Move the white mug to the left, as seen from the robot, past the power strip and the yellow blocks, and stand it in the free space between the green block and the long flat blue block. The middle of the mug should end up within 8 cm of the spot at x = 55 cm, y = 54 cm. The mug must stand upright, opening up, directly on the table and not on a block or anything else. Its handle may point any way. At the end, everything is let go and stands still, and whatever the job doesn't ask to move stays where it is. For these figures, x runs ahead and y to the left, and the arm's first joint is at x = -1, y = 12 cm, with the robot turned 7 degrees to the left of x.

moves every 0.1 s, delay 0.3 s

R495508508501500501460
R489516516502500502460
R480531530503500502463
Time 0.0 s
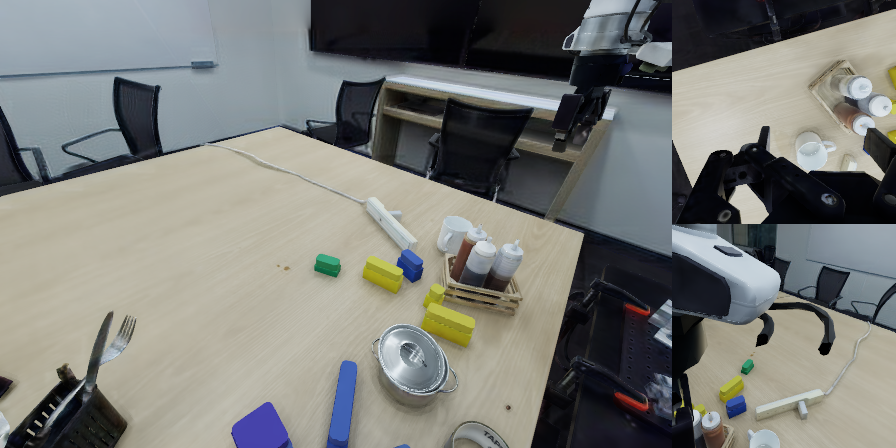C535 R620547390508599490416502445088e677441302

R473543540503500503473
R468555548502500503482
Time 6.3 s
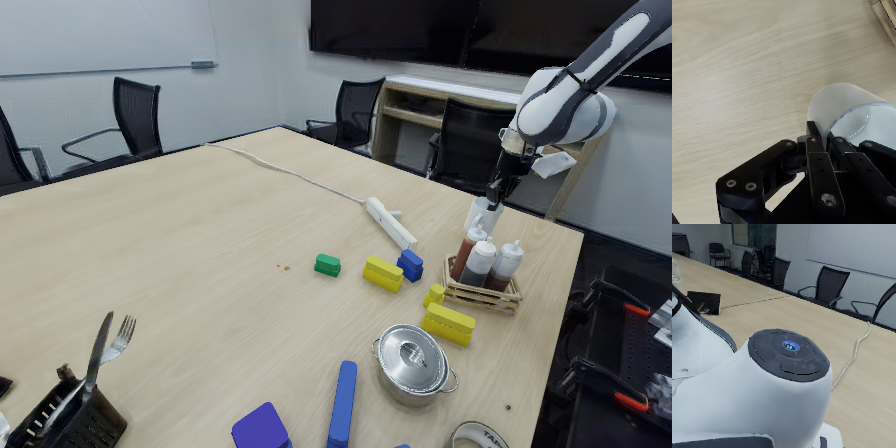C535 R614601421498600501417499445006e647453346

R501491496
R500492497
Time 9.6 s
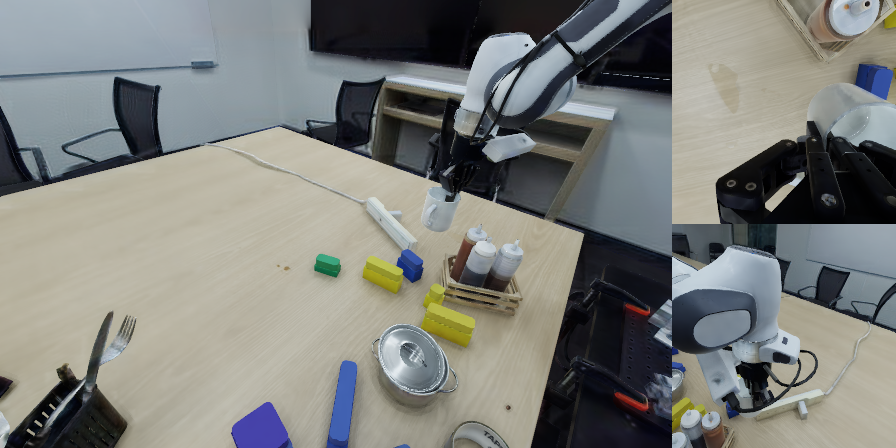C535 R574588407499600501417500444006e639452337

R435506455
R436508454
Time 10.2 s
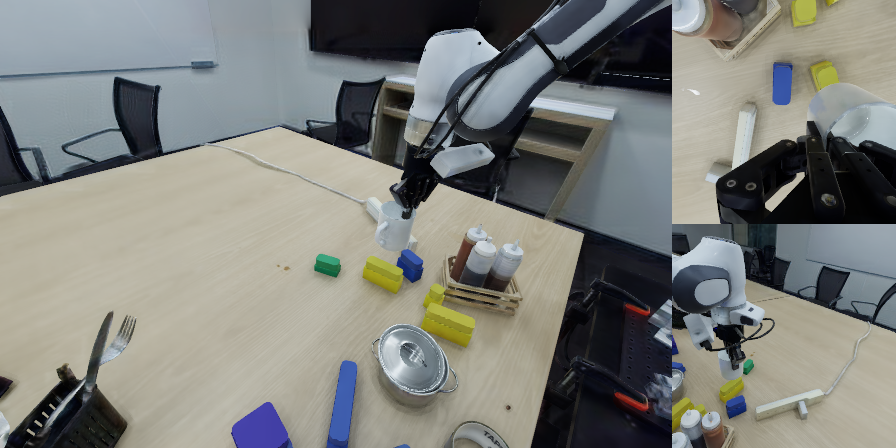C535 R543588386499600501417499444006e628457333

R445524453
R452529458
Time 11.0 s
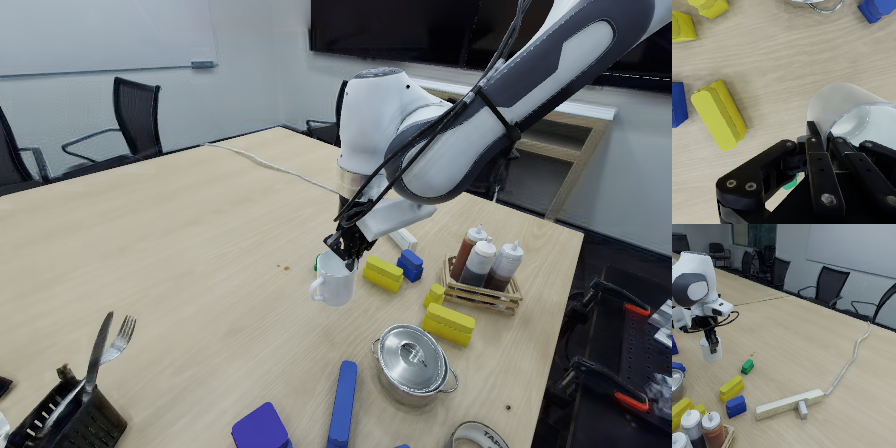C535 R512602357499600500417499445006e609472328

R492530499
R493523500
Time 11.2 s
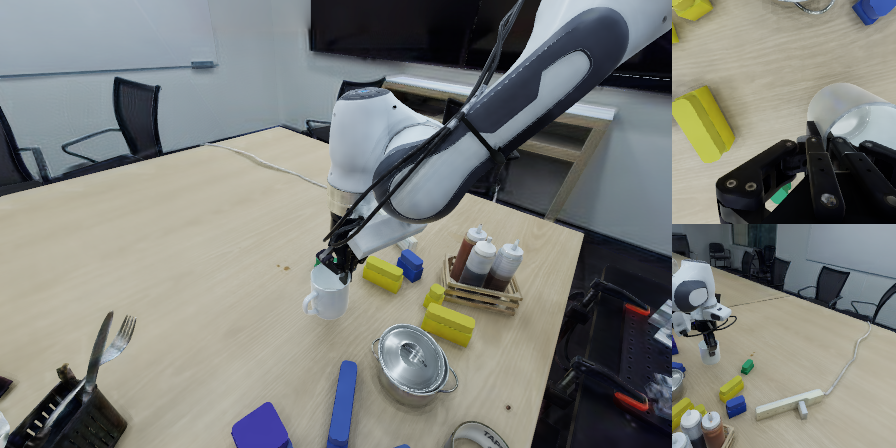C535 R510608355500600500417500445006e605476328

R494518500
R495511500
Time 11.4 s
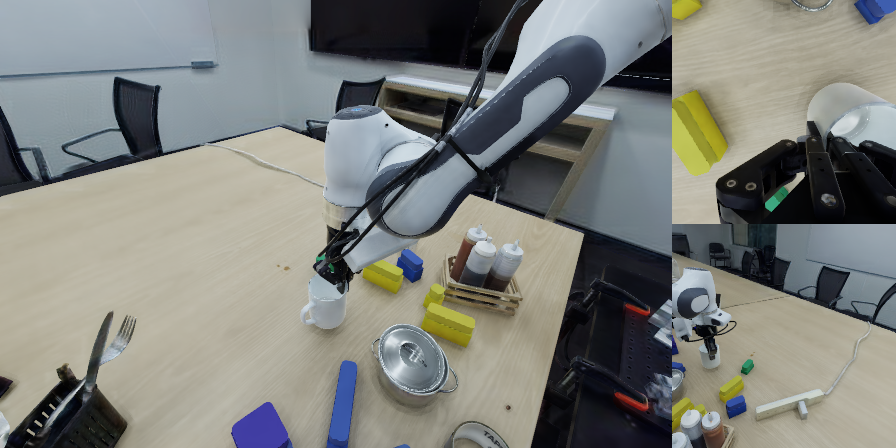C535 R509613354501600500417501445006e603480329

R496506500
R498504499
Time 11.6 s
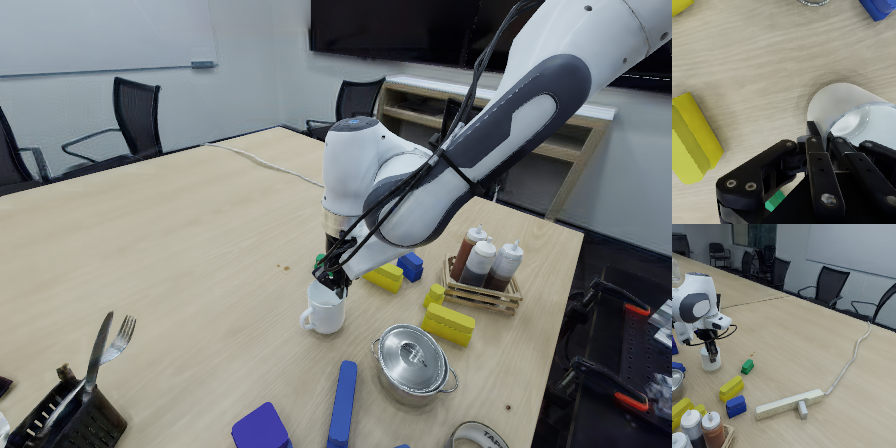C535 R508617354501600500417501445006e601482329

R499504499
R499504499
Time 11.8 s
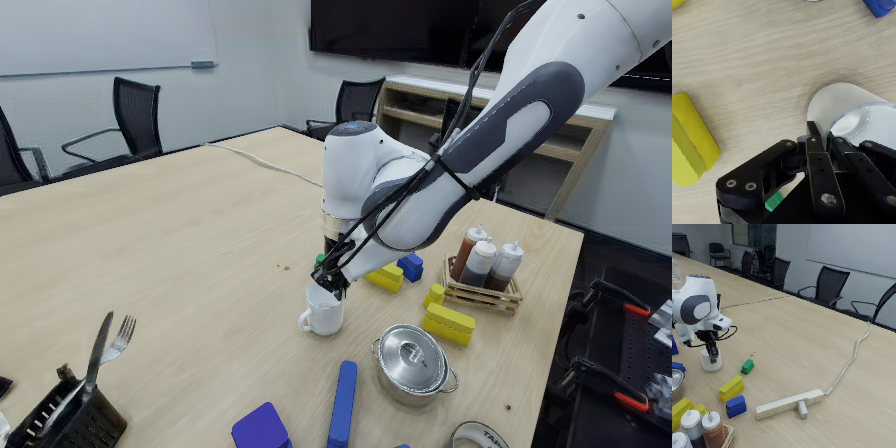C535 R508618354501600500417501445006e601483329

R500504499
R500504499
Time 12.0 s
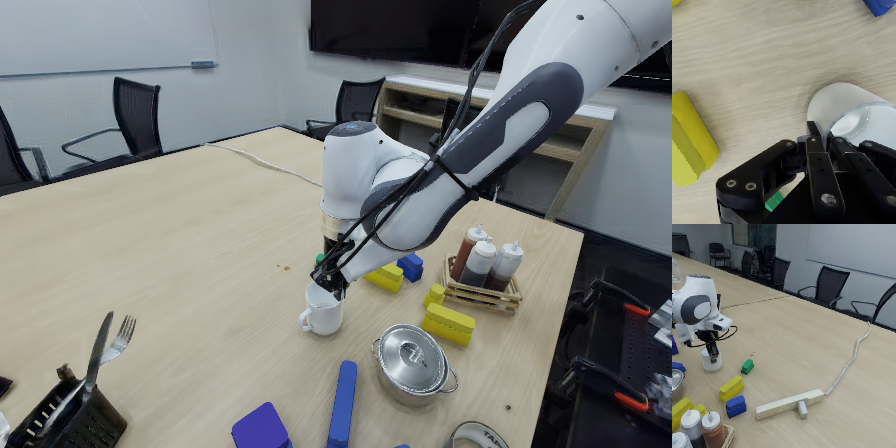C535 R507618354501600500416500445006e601484329

R501504500
R501504500
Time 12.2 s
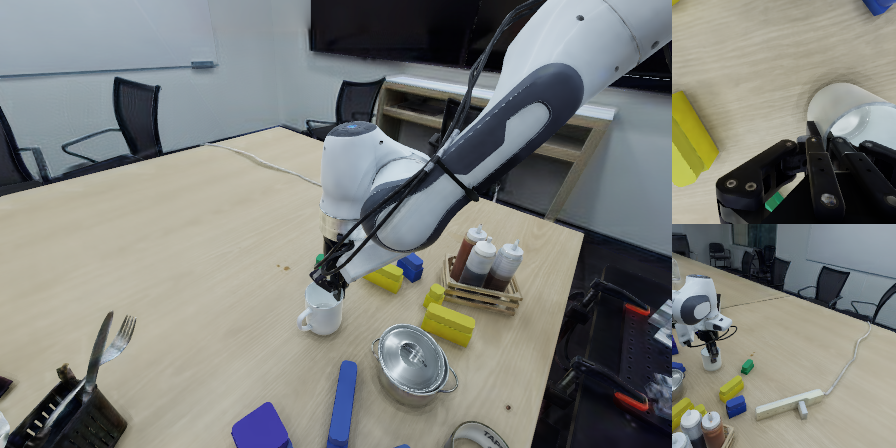C535 R507618354500600500416500445006e601484329

R502503500500500500540
R502502500500500500540
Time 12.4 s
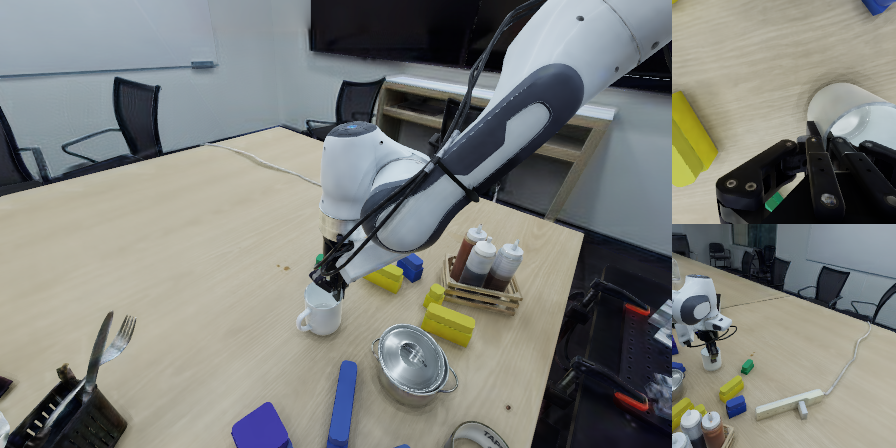C535 R507618354500600500416500445006e601484329

R501501500500500500540
R501497501500500500531
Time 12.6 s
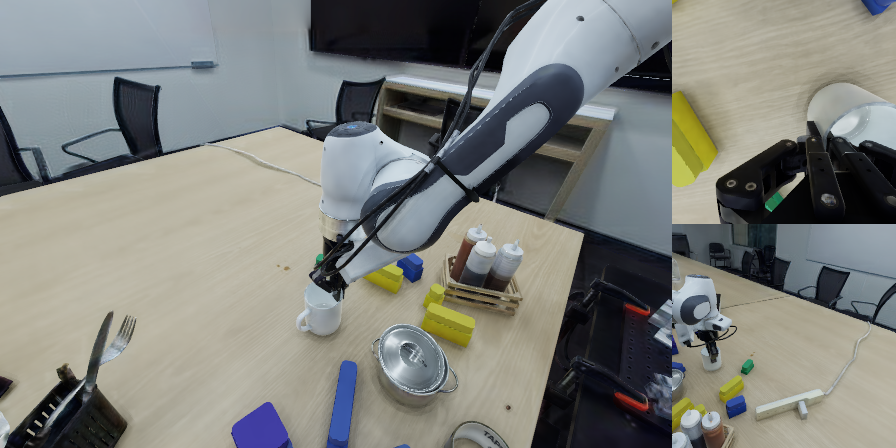C535 R507618354500600500416500445007e600484329

R500483501500500500523
R500471502500500500515
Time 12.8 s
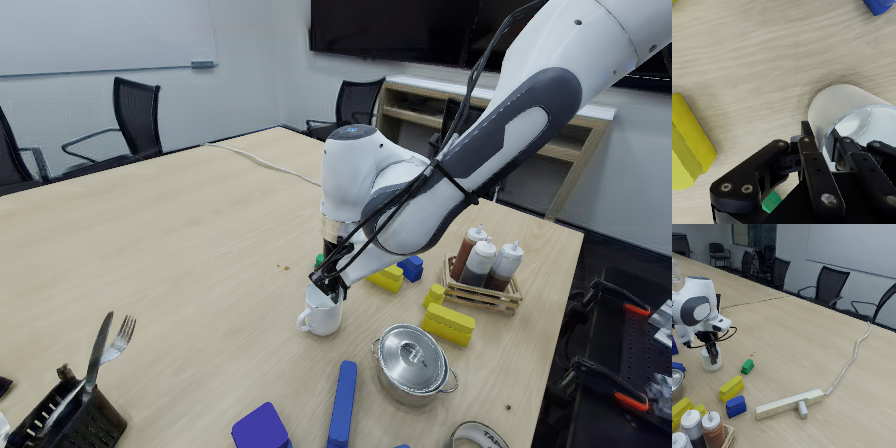C535 R507619354500600500416500445021e600484329

R501451501500500500506
R504435500
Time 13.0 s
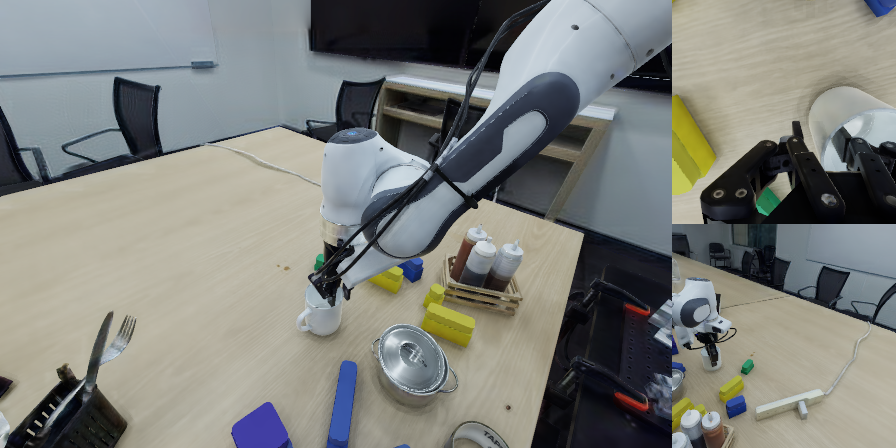C535 R507620354500600500416500445037e600485329

R508427499
R512427498499500497500
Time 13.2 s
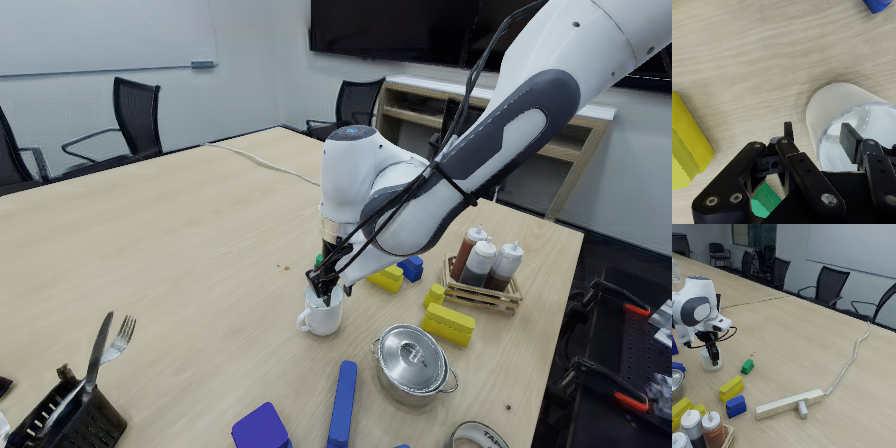C535 R506618354499600500416499445048e600484329

R515447496499500497500
R517467495499500497500
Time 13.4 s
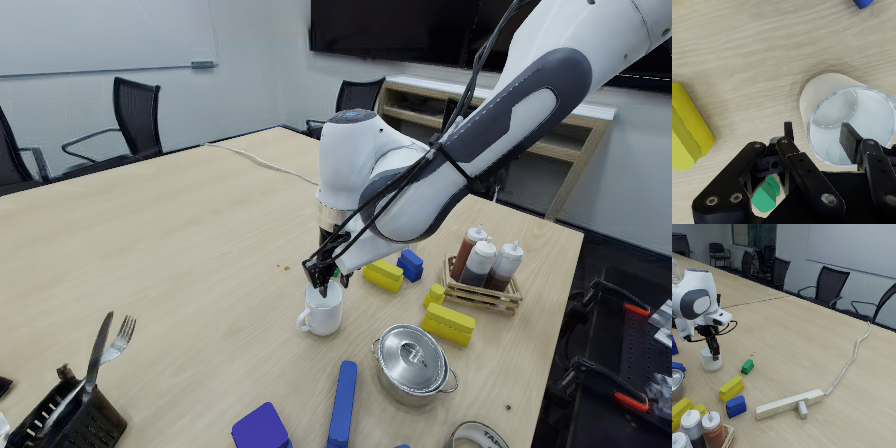C535 R504611355498600501416499445048e602481329

R518484494498500497500
R518492494498500497500
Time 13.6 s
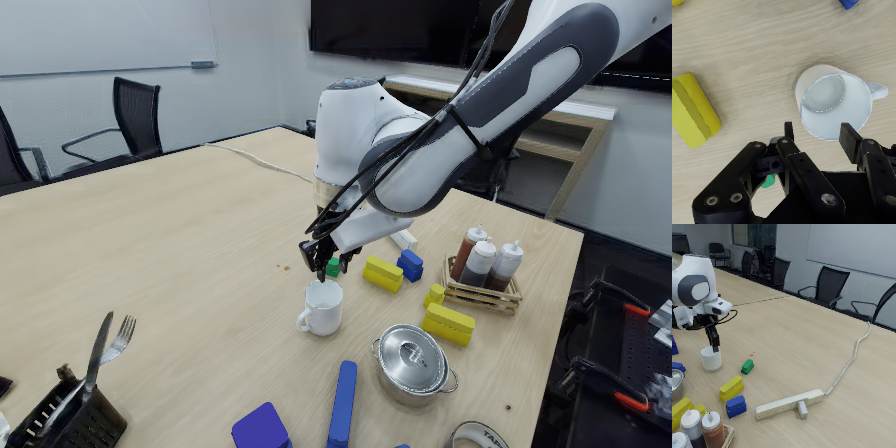C535 R503601355497600501416499445048e605477328

R516493495498500497500
R514491496498500497500
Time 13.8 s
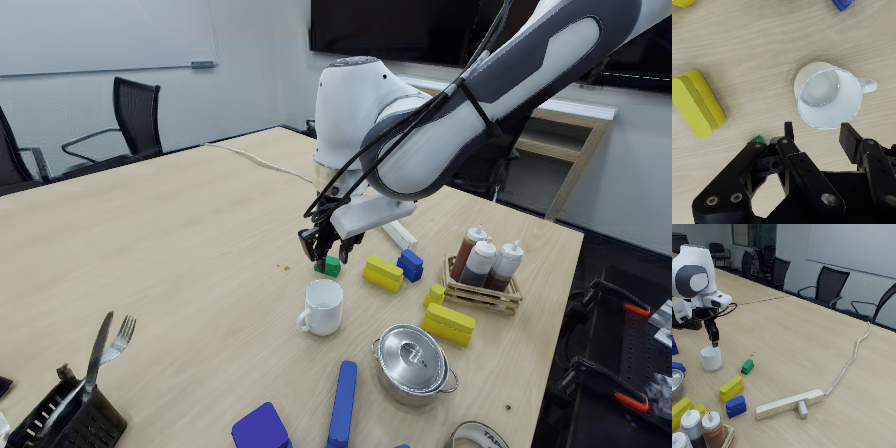C535 R503597355497600502416499445048e606474327

R512489496
R509490497
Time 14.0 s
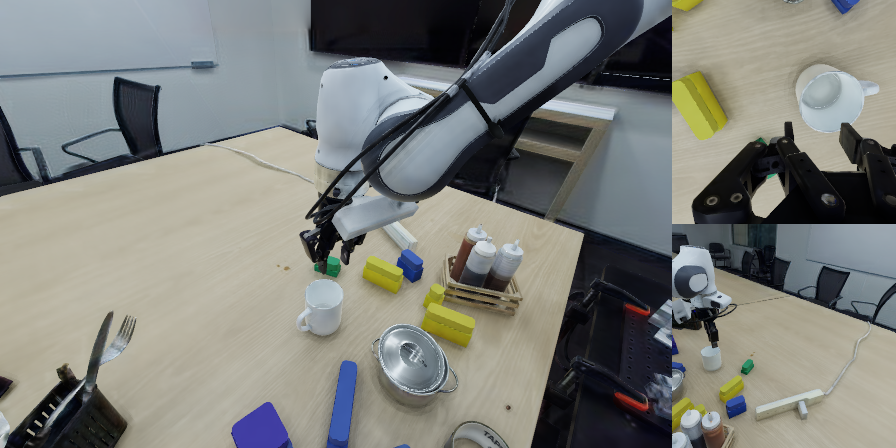C535 R504597355498600501416499445048e606474327

R506493498
R503497498
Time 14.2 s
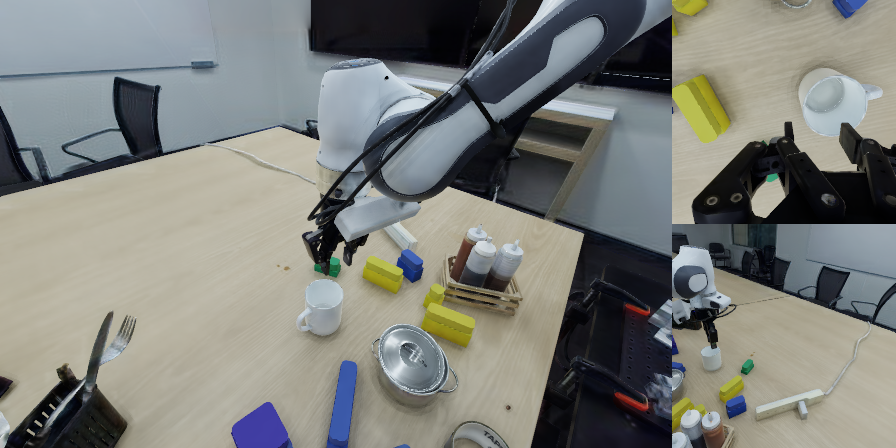C535 R505597355500600501416500445048e607473327

hold
R499502499
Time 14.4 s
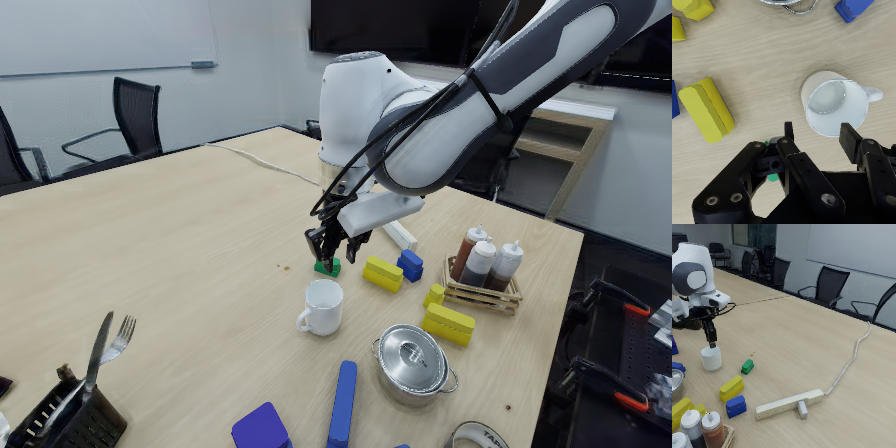C535 R507595354500600501416501445048e608472327

R498503500
R497502500
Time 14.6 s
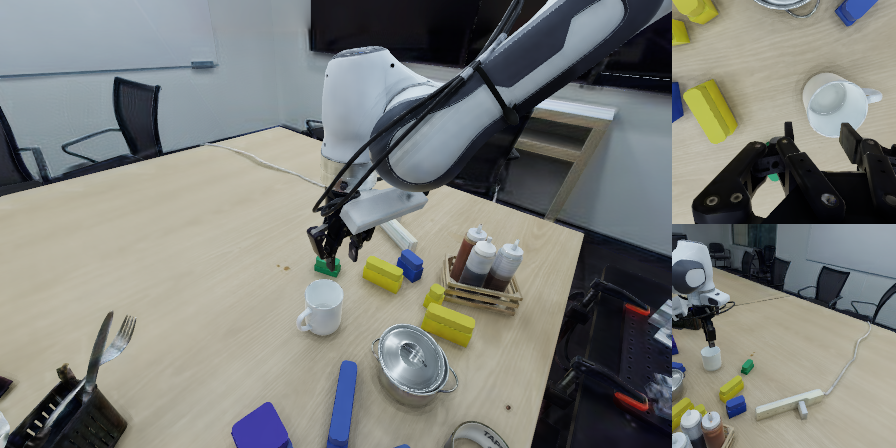C535 R508594354501600501416501446048e608471326

R496502500
R496502500
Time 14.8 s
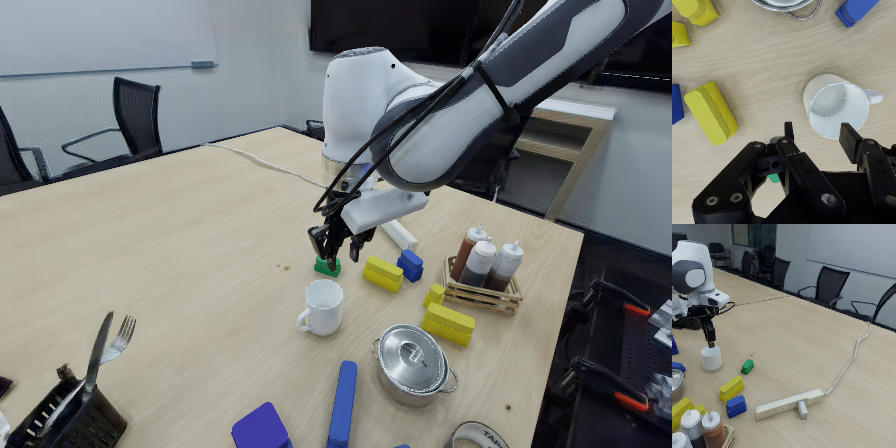C535 R508594354501600500416501446048e609471326

R497502500
R497502501
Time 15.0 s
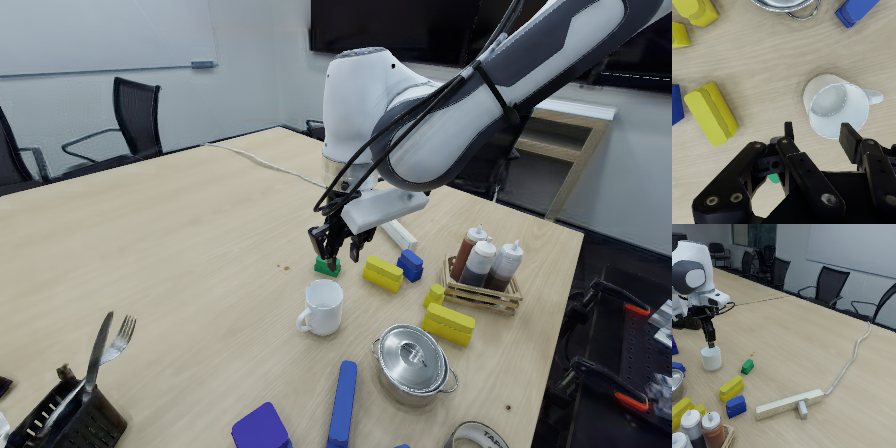C535 R508594354501600500416501446048e609471327

R497502501
R497502501
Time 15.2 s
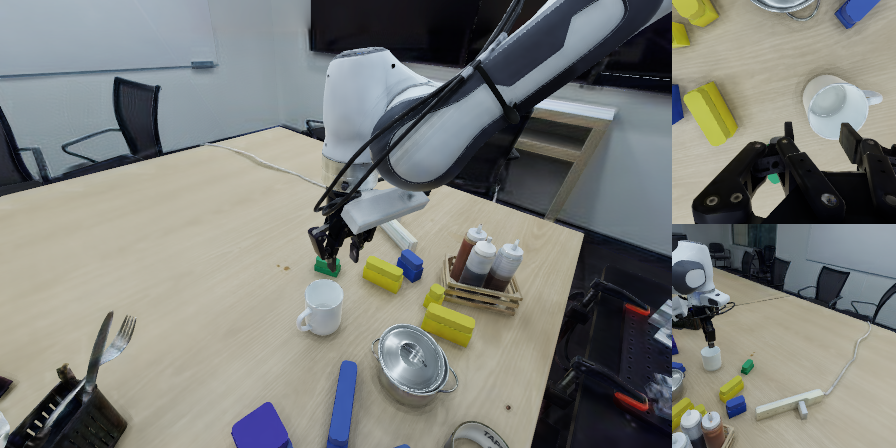C535 R508594354501600500416501446048e609471327

R497501501
R496501501
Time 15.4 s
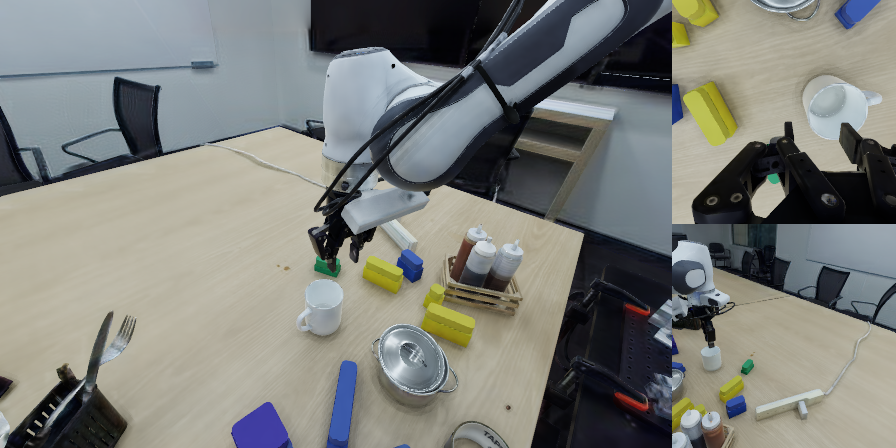C535 R508595354501600500416501445048e609471327

R496500501
R497500501
R498500501
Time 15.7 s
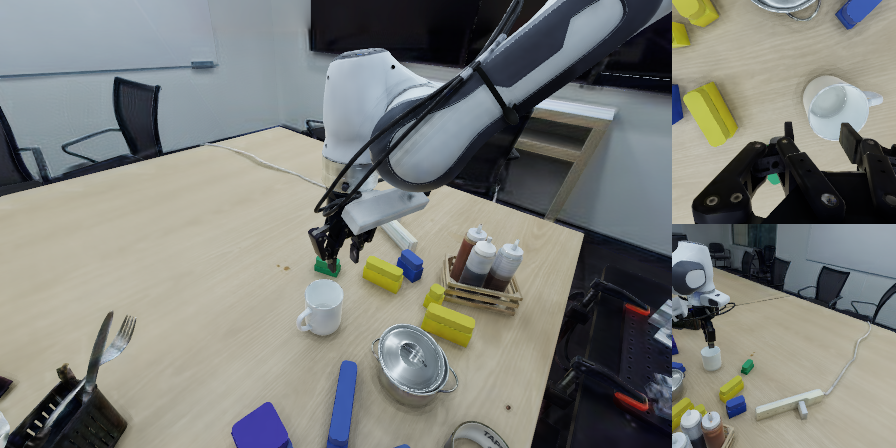C535 R508595354501600500416501445048e609471327

hold
hold
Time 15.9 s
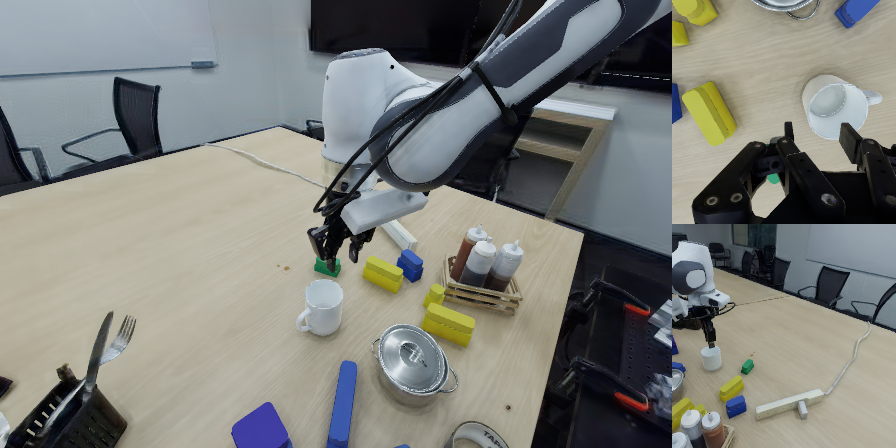C535 R508595354501600500416500445048e608471327

hold
hold
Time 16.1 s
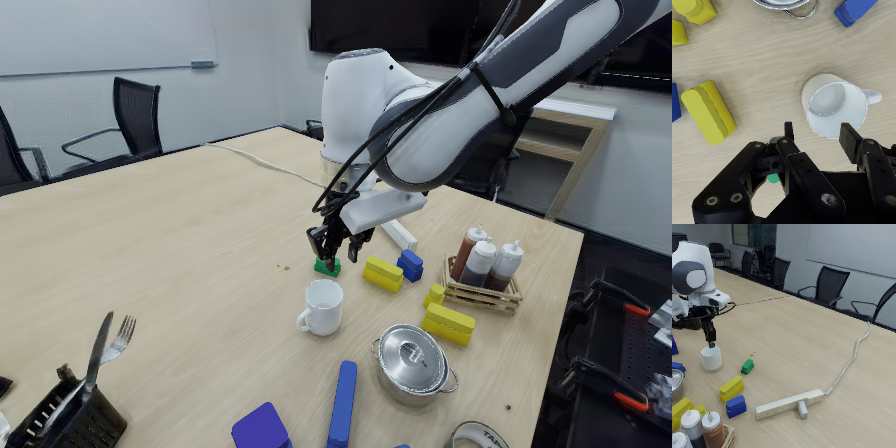C535 R507595354501600500416500445048e608471327

hold
hold
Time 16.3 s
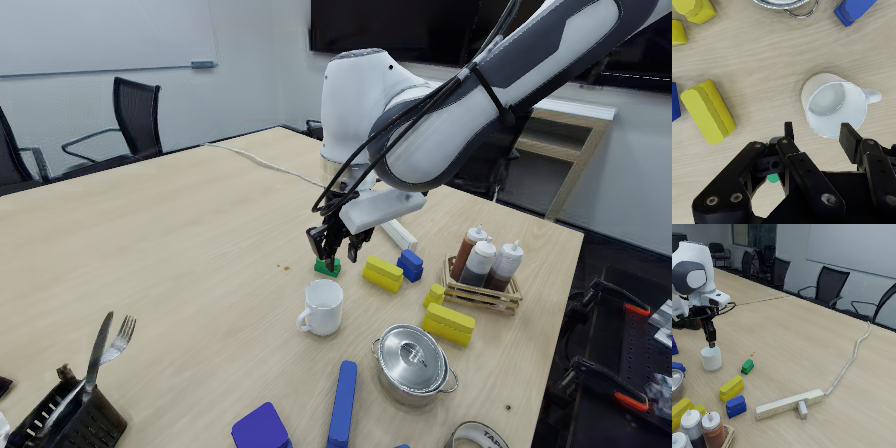C535 R507595354500600500416500445048e608472327

hold
hold
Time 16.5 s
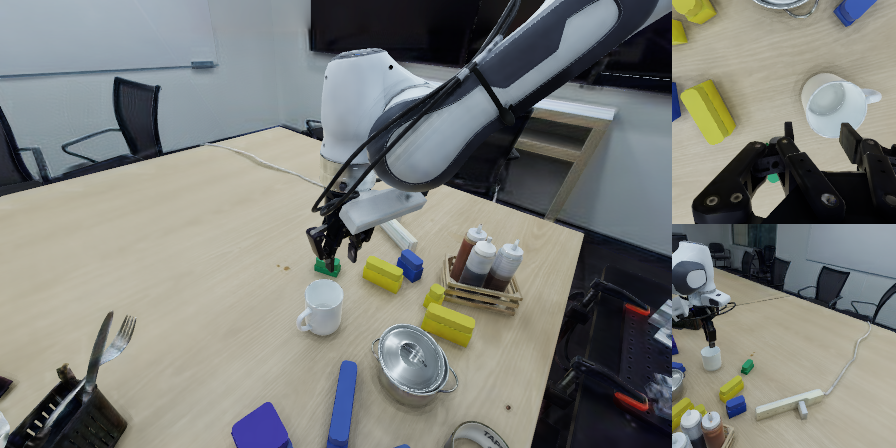C535 R507595354500600500416500445048e608472327

hold
hold
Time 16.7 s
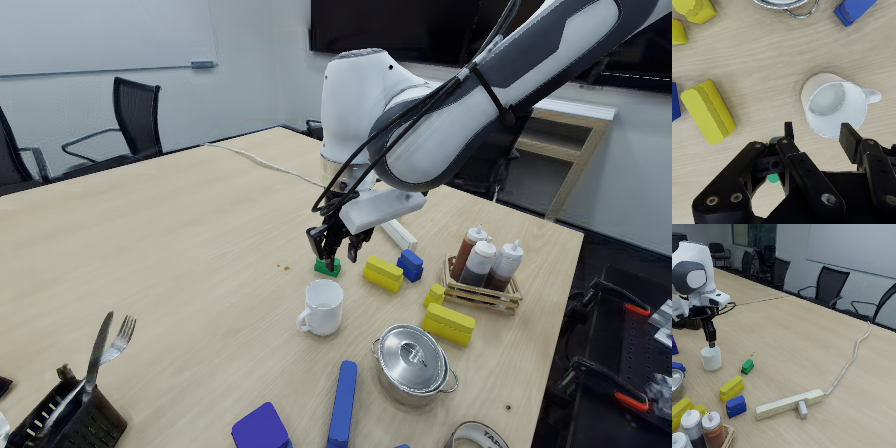C535 R507595354500600500416500445048e608472327

hold
hold
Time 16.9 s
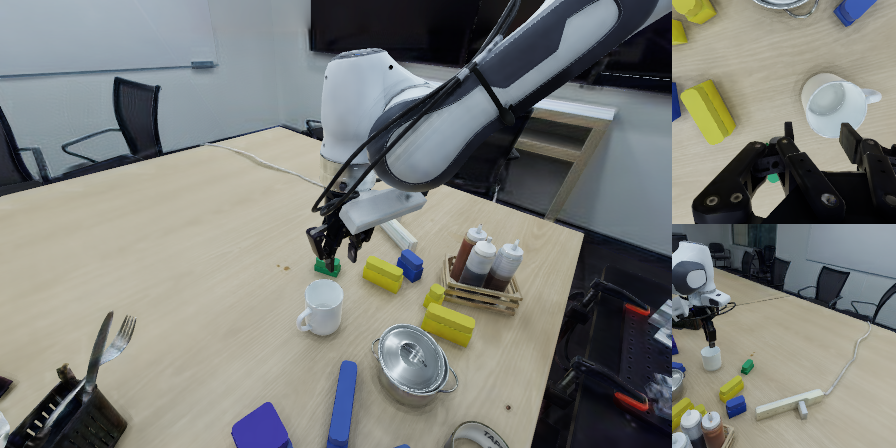C535 R507595354500600500416500445048e608472327

hold
hold
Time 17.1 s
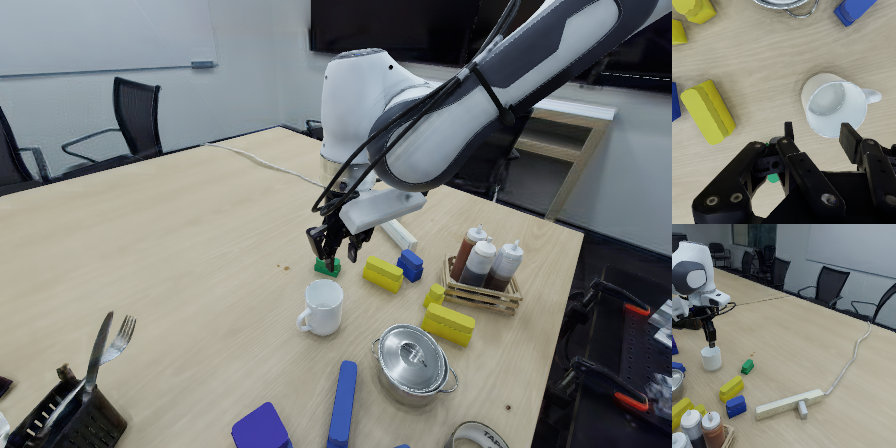C535 R507595354500600500416500445048e608472327

hold
hold
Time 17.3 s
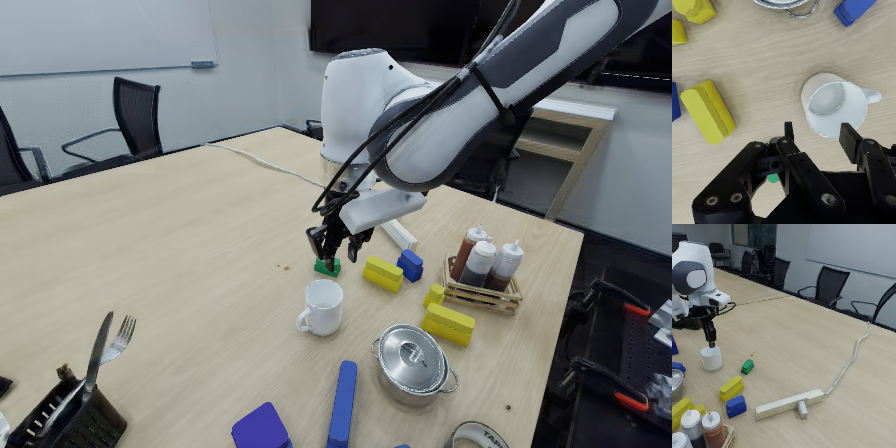C535 R507595354500600500416500445048e608472327

done
